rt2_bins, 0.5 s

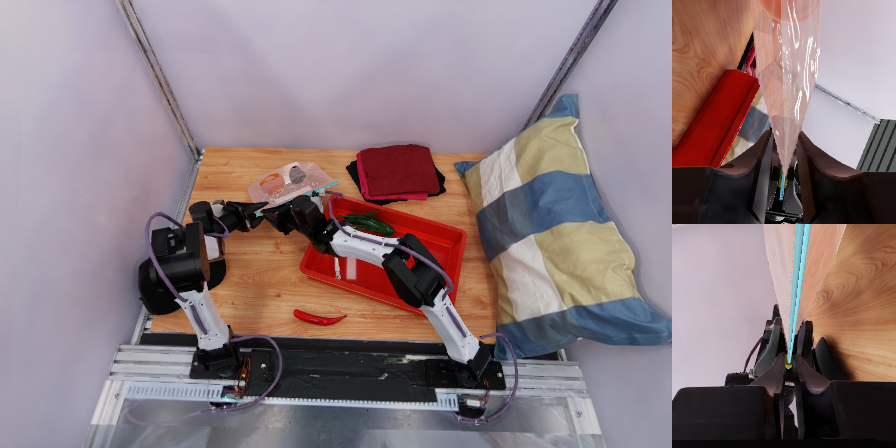R 400 244 137, 64 67 -36, -29 -22 -93, 6. L 428 259 122, 75 -63 -21, 43 22 88, 22. Camera -166 32 995, 53 1 -85, 3 -100 1

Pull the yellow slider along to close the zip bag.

0 128 128 128 127 128 128 255 128 129 129 128 128 129 255
